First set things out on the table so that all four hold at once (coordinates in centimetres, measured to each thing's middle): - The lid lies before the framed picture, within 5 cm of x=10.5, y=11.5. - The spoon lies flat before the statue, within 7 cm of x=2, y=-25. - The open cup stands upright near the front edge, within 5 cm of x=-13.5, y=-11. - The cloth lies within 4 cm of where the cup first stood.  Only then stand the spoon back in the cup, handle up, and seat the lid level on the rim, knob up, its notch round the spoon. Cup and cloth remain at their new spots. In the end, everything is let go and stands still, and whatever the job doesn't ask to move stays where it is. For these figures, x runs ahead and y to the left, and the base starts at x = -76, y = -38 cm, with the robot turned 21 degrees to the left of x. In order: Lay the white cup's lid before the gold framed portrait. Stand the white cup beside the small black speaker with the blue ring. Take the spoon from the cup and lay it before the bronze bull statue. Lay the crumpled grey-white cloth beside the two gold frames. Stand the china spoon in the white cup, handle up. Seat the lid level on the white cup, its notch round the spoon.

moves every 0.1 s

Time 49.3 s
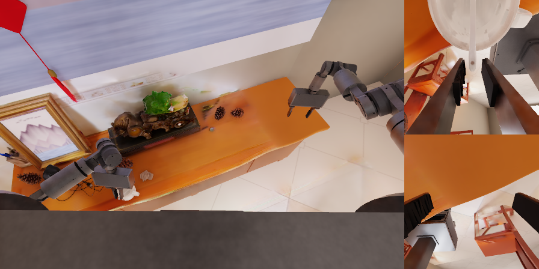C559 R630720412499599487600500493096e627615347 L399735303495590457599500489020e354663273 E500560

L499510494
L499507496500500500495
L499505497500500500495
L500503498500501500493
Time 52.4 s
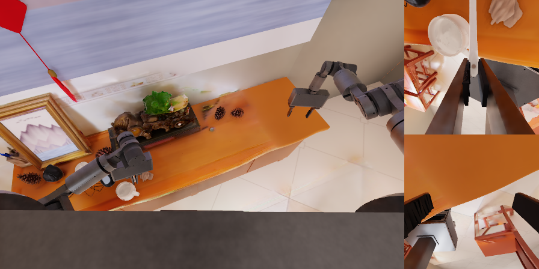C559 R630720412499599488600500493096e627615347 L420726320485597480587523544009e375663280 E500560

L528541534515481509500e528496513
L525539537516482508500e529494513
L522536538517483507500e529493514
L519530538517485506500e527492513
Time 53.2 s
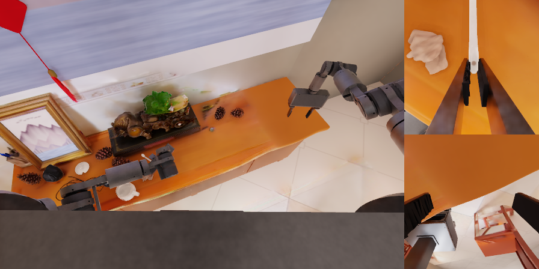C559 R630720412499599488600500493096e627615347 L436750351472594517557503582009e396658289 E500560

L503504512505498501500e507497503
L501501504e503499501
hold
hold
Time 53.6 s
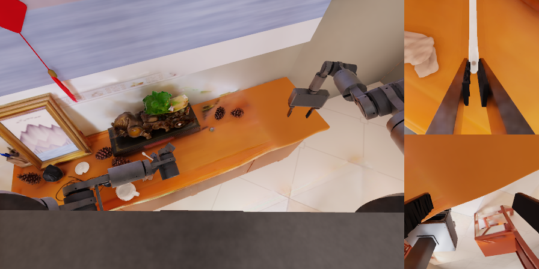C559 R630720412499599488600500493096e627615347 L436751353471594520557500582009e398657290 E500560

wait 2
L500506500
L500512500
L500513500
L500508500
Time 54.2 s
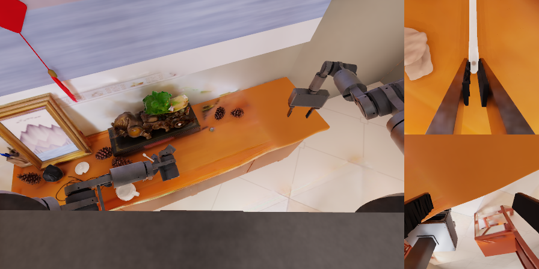C559 R630720412499599488600500493096e627615347 L436755353471594520557501582009e399657290 E500560

L500504500
L500505500
L500504500501499500514
L500502500
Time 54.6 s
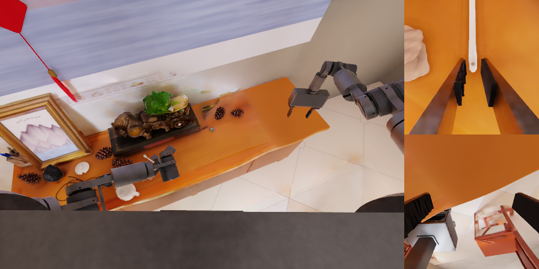C559 R630720412499599488600500493096e627615347 L436757353471593520556500583020e400657290 E500560

hold
hold
L501494500500500500506
L501488500500500500506
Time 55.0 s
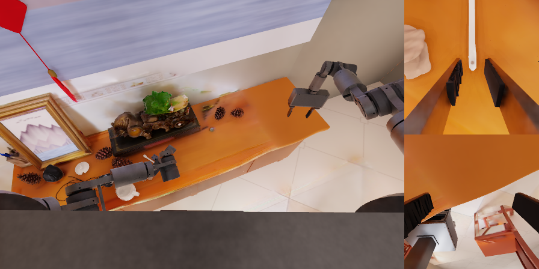C559 R630720412499599488600500493096e627615347 L437755353471593520556500583027e398657290 E500560

L492480494496508499527
L483472488492515498526
L480471487492515498523
L481471488493516497517
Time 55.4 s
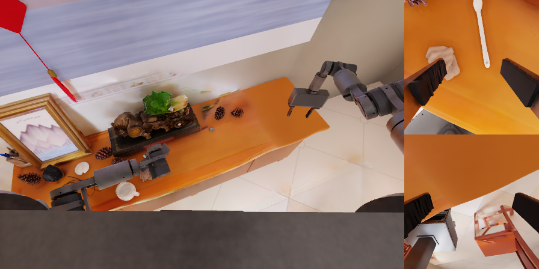C559 R630720412499599488600500493096e627615347 L430743348477596515572506569069e386661288 E500560

L489484494496509498500
L496497499
hold
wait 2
L499501501500503500500e496500502
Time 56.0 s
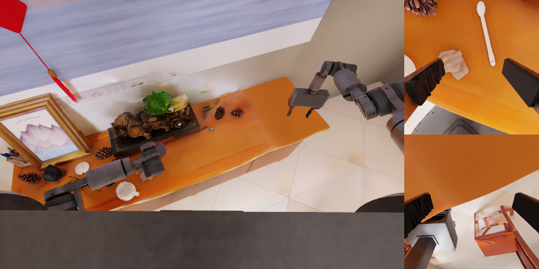C559 R630720412499599488600500493096e627615347 L428740347479597514575507566071e381661287 E500560

L497505502498511498500e484498508
L494509502495520496500e470496514
L489512499493526495500e460493519
L484513493492529495500e455490520
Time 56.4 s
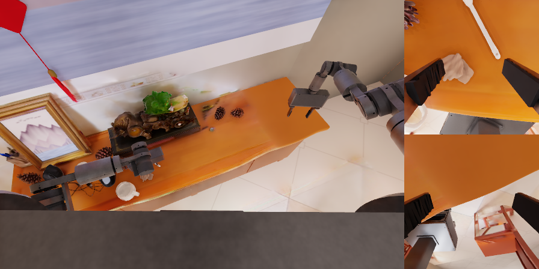C559 R630720412499599488600500493096e627615347 L426745346490599511593505536071e367659294 E500560

L479513487491529495500e453487519
L478512483492525495500e458486515
L480509484493519496500e466488511
L486505489495511498500e480492507
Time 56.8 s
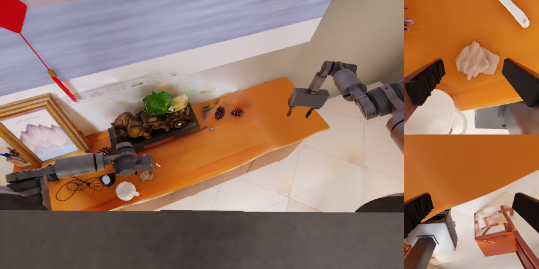C559 R630720412499599488600500493096e627615347 L419749339499600501600500504071e352654300 E500560

L494501497499504500500e492497502
hold
hold
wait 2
L501506499
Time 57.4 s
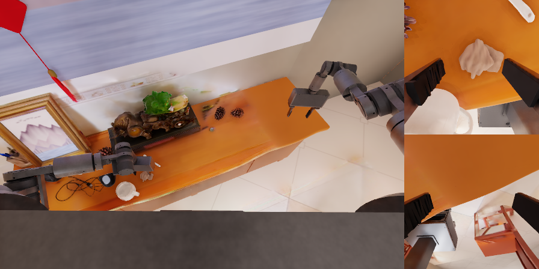C559 R630720412499599488600500493096e627615347 L418750339500600500600500500071e350653300 E500560

L503512499
L503509499
L501509500
L500512500
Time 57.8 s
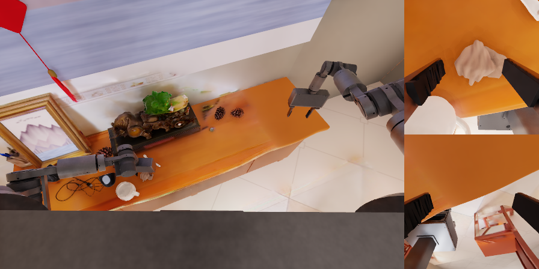C559 R630720412499599488600500493096e627615347 L418754339500600500600500500071e352654300 E500560

L500511499
L500508499500500500494
L500506500500500500494
L501504500500500500488
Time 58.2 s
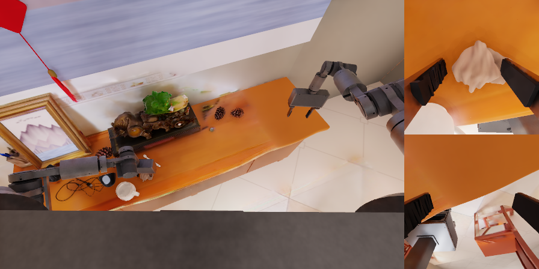C559 R630720412499599488600500493096e627615347 L418758338500600500600500501066e353654299 E500560

L501502499500500500488
L500501500500500500488
L500500500500500500488
L500500500500500500488
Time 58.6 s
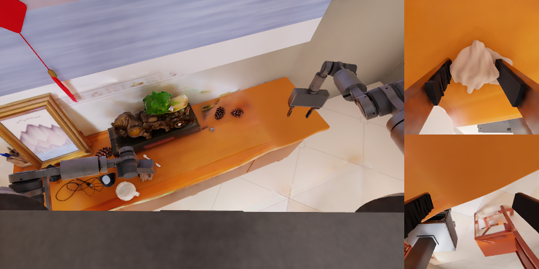C559 R630720412499599488600500493096e627615347 L418758338500600500600500501050e353655299 E500560

L500500500500500500488
L500500500500500500494
L500500500500500500494
L500494500500500500494
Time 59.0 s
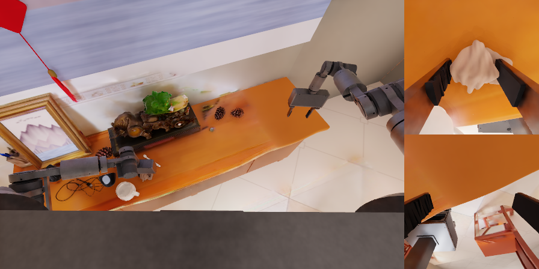C559 R630720412499599488600500493096e627615347 L418758338500600500600500501050e353654299 E500560

L500488500500500500504
L500471500
L500454500
L482461503501508500500
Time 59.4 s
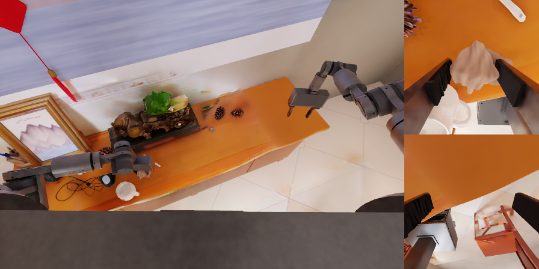C559 R630720412499599488600500493096e627615347 L417744338499600500600501498050e347652301 E500560

L464472505502516501500
L458475505503518502500
L459475504503517501500
L458476504502517502500
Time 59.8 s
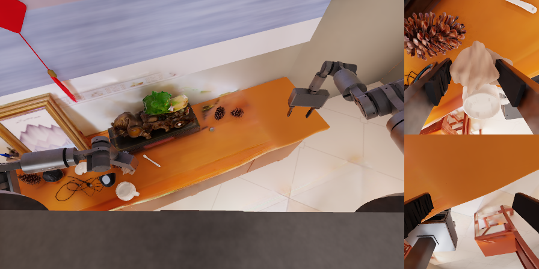C559 R630720412499599487600500493096e627615347 L400732340498600504596503471050e330644301 E500560

L457475504502518503500
L458475504502517503500
L458475504502517503500
L459475504502517503500
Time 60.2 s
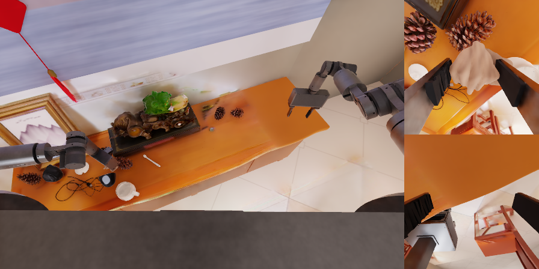C559 R630720412499599487600500493096e627615347 L382721341496600508584508446050e315634300 E500560

L458475504502517503500
L476486503501509501500e481487490
L493497501e496500494
hold
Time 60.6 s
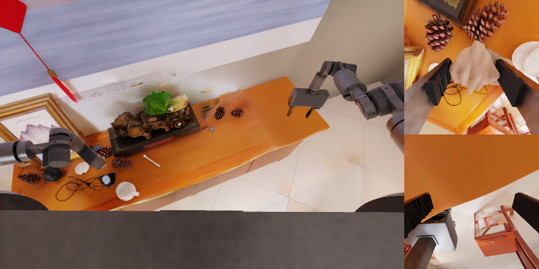C559 R630720412499599487600500493096e627615347 L374716342495599510577510437050e307628298 E500560

hold
hold
L498501503500501501500e500500501
L495506510500504501500e501500503
L490512519500507501500e502499504
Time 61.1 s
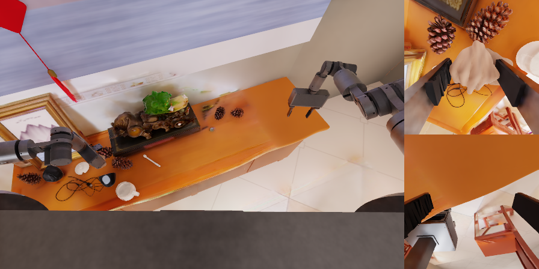C559 R630720412499599487600500493096e627615347 L372718346495599510574511434050e307628299 E500560

L484515527500508502500e503499507
L480517534500509502500e504498509
L476517539500511502500e505498510
L471516543500511502500e505498511
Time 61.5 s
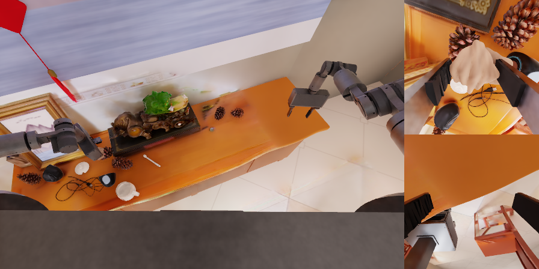C559 R630720412499599487600500493096e627615347 L362726361494599511563512423050e309627302 E500560

L470514544501510502500e505497511
L469511542502510502500e504497510
L470508538502509502500e504497509
L473506532502507502500e503497508
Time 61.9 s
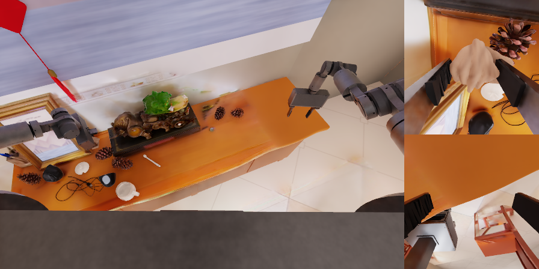C559 R630720412499599488600500493096e627615347 L351730377493599514551516416050e311626306 E500560

L479503524502505501500e502498506
L487501514501503501500e501499503
L495500505e501500501
hold
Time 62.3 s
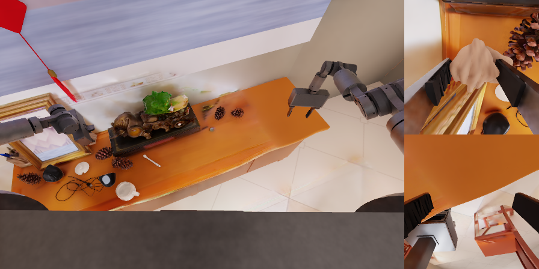C559 R630720412499599488600500493096e627615347 L345731383492598516547518413050e312625308 E500560

hold
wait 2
L499506502
L498512503499500499500
L498513502
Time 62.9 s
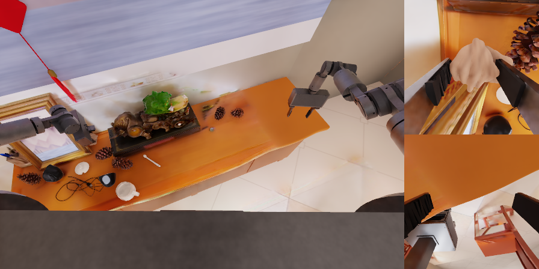C559 R630720412499599488600500493096e627615347 L344734384493599515547517413050e313626308 E500560

L499513503
L499513503498500500500
L498512503
L498511504
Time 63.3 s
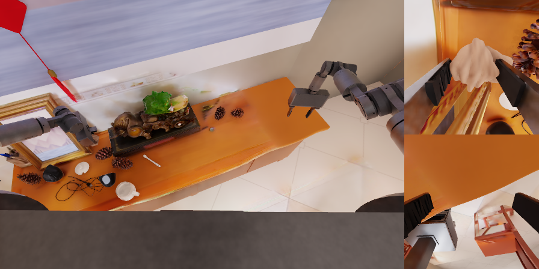C559 R630720412499599488600500493096e627615347 L343739386493599513547515413050e317629310 E500560

L498512503499500499500
L499513503
L499513504498500500500
L498513503
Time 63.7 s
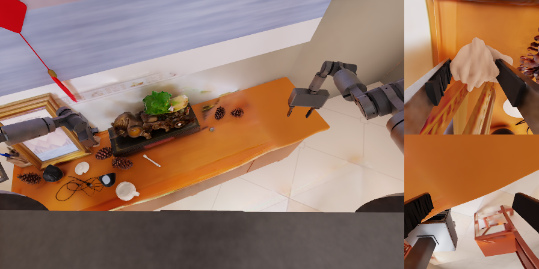C559 R630720412499599488600500493096e627615347 L343744387494599511547513413050e321630312 E500560

L499511503
L500512501
L500513500
L500513499
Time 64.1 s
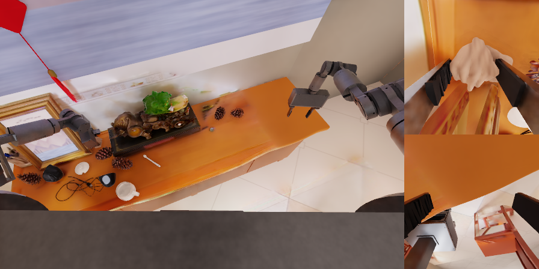C559 R630720412499599488600500493096e627615347 L342750388494599511547513413050e325633314 E500560

L500514500
L500513500
L501509499
L500506499
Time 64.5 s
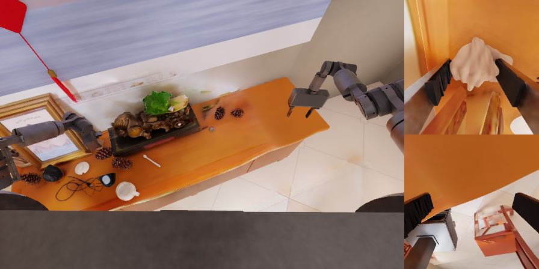C559 R630720412499599488600500493096e627615347 L342755388494599511547513413050e329635314 E500560

L500504500499500499514
L500502500499500499513
hold
hold
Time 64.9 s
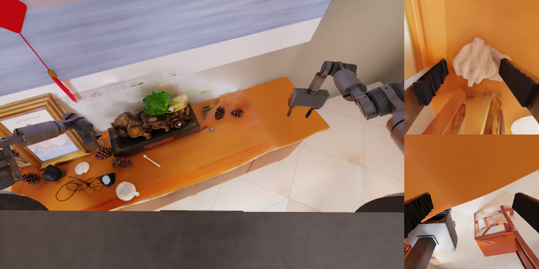C559 R630720412499599488600500493096e627615347 L342756387494599510547512412063e329635314 E500560

L500488500
L500476500
L500470498501499500494
L501467495501500500494
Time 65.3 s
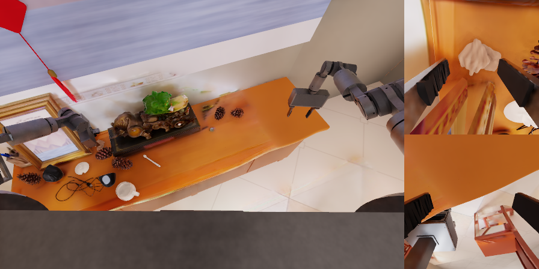C559 R630720412499599488600500493096e627615347 L343745387495599511547512412058e322631312 E500560

L510467486501492500488
L519468479502483500488
L521469476502483500488
L523469476502483500488
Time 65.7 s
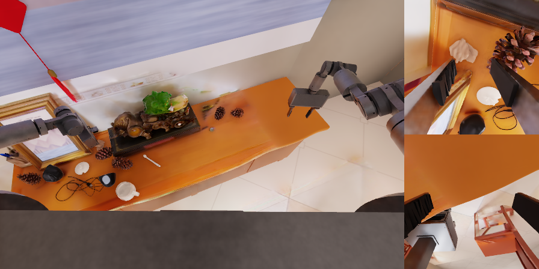C559 R630720412499599487600500493096e627615347 L351731377492599512566514426040e314628307 E500560

L523469476503482500488
L523468476503483500488
L522469476503483500492
L524468477503482500500
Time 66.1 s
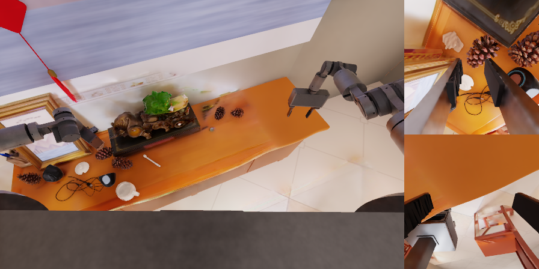C559 R630720412499599487600500493096e627615347 L360718368488598513581517444026e311628304 E500560

L524469476503483499500
L525469477504483499500
L524469476503483500500
L525469476504483499500
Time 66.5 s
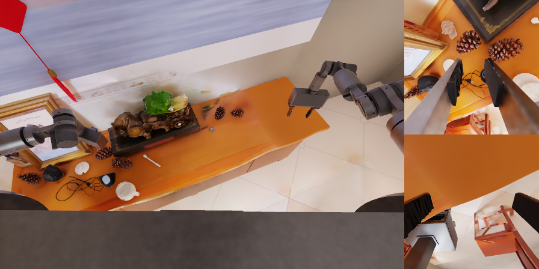C559 R630720412499599487600500493096e627615347 L370704357484598514593520469026e314631304 E500560

L515482487502491499500
L505496497e504506497
Le502504496
hold
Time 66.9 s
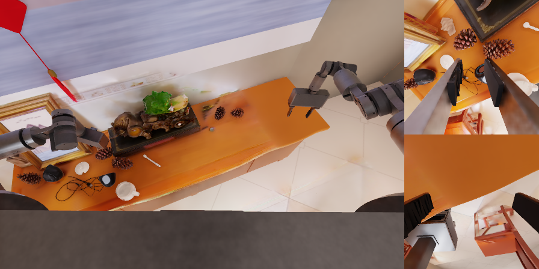C559 R630720412499599487600500493096e627615347 L374699354484598515595519477025e317634303 E500560

hold
hold
L502503502501498500500e502502499
L507509507502494499500e509508500
L515517512503488498500e519514502
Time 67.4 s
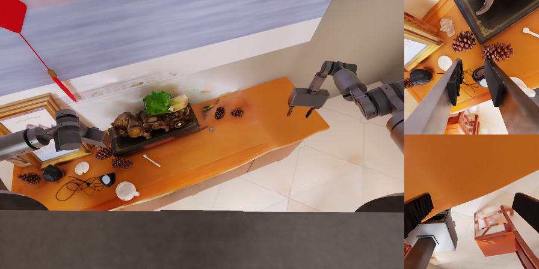C559 R630720412499599487600500493096e627615347 L376702356484597516597519485025e321637303 E500560

L523524516504483497500e529519503
L530531518504480497500e538524502
L535536516505477497500e546526501
L540540514506474497500e552526499
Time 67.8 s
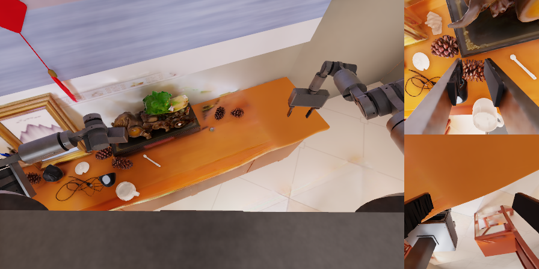C559 R630720412499599487600500493096e627615347 L389716364482597518597514519025e338647304 E500560

L543542510505474498500e558525496
L547541504505474498500e562523493
L550540497506475498500e563519490
L549537490506477499500e562515487
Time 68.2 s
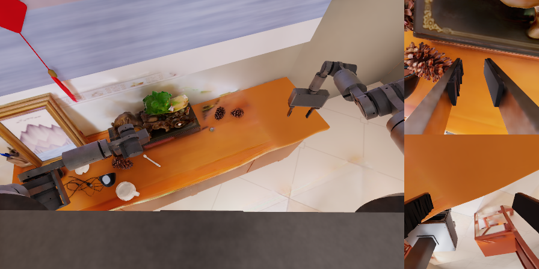C559 R630720412499599488600500493096e627615347 L406732366478596519585509553025e360655302 E500560

L548533485505479500500e562511485
L546528482505481500500e558506484
L543524479505484500500e553503483
L538519479504487501500e546500484
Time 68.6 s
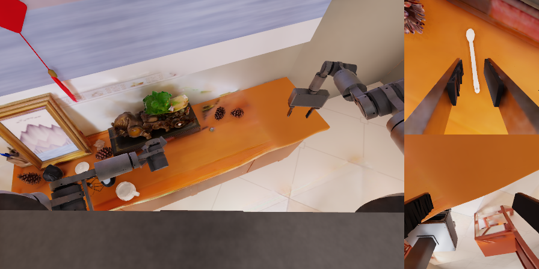C559 R630720412499599488600500493096e627615347 L427746358471594520563503577025e387658294 E500560

L531513481504490500500e537498487
L524508485503494500500e526498489
L513505490501497500500e516498494
L506502497e506499498
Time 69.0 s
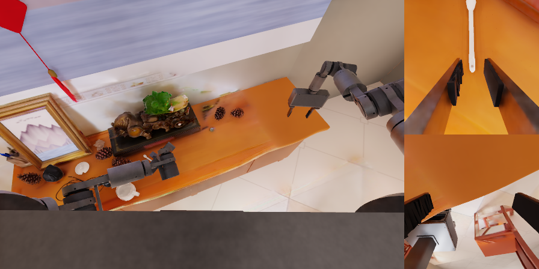C559 R630720412499599488600500493096e627615347 L436749353469593521557500582025e397658290 E500560

hold
hold
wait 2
L497505500500498500495
L495511501500497500495
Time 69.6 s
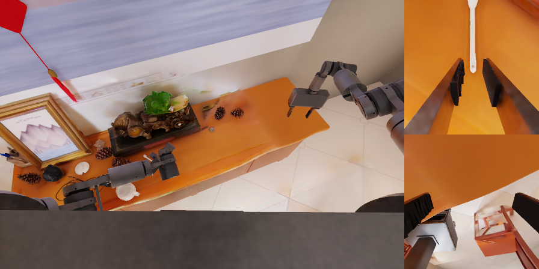C559 R630720412499599488600500493096e627615347 L435751353469593521555500583022e398658290 E500560

L496509502
L498509501
L500513500
L500511500
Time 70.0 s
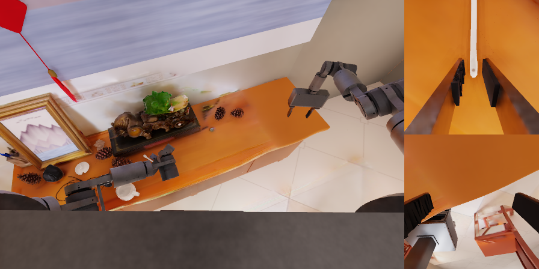C559 R630720412499599488600500493096e627615347 L434756354469593520555500584021e399657291 E500560

L500507500500500500495
L500506500500500500495
L500503500500500500492
L500501500500500500492
